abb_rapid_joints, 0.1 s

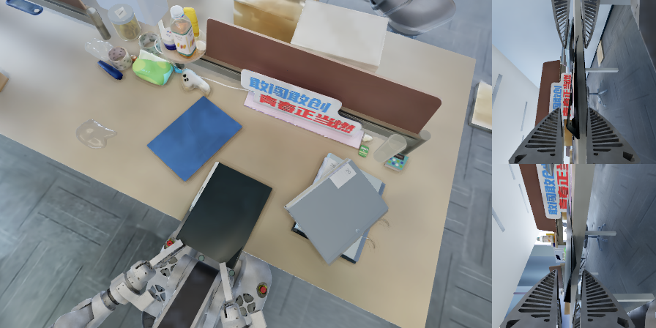R joints -110 -12 -1 -87 75 -27 49, 174 -65 4, 79 62 -1, -1 0 -100, 42. L joints 114 23 15 -90 86 -4 47, 175 102 10, 89 -45 -2, -2 0 -100, 46. Base. Camera 212 -126 949, 32 14 -93, 41 -91 0
T_ROB_R: MoveAbsJ [-110.3,-12.4,-0.8,-87.2,74.5,-26.8,49.2], vmax, fine, tool0;
T_ROB_R: g_MoveTo 42.4;
T_ROB_L: MoveAbsJ [114.0,23.1,15.2,-90.4,86.0,-4.1,46.6], vmax, fine, tool0;
T_ROB_L: g_MoveTo 46.0;
Set_base [0.0,0.0,0.0];

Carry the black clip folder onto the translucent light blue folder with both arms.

T_ROB_R: MoveAbsJ [-109.5,-11.8,-1.1,-87.3,74.5,-26.8,48.2], vmax, fine, tool0;
T_ROB_R: g_MoveTo 44.1;
T_ROB_L: MoveAbsJ [113.2,22.8,15.4,-90.5,86.0,-4.1,45.9], vmax, fine, tool0;
T_ROB_L: g_MoveTo 47.3;
Set_base [-0.1,-0.1,0.0];
